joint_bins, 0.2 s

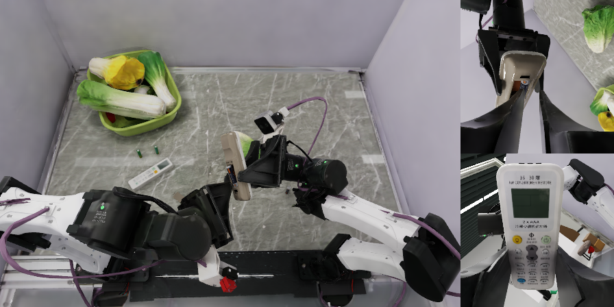R joints 43 63 31 73 -43 100, 97 -21 406, -6 87 48, 35 47 -81, 49. L joints -105 74 96 -65 -38 76, 59 2 402, 47 -71 -53, -4 58 -81, 20. Camera -186 11 961, 51 -3 -86, -2 -100 3

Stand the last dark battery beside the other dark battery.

128 128 128 128 128 128 18 126 126 120 134 119 152 56
